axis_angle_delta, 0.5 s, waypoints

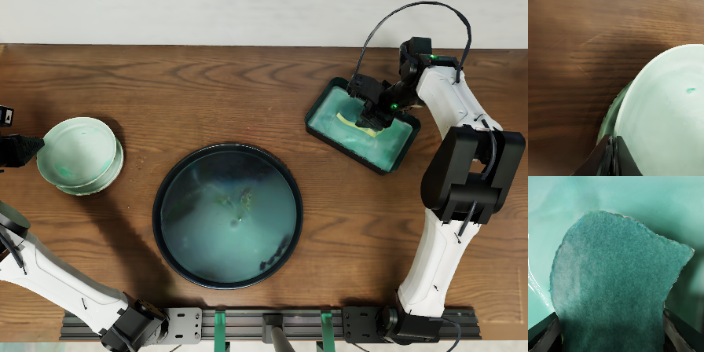R 494 -240 60, 17 30 -94, 89 -45 1, 52. L 404 560 76, 61 -36 -70, -16 -93 33, 3. Camera 63 32 788, 34 -2 -94, 0 -100 2

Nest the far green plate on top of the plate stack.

right position: -0.9 0.0 -3.5; rotation: -0.03 1.00 0.00 2.2; gripper: 1.7
left position: -0.4 0.0 -3.0; rotation: 0.41 0.85 -0.33 0.9; gripper: 0.0
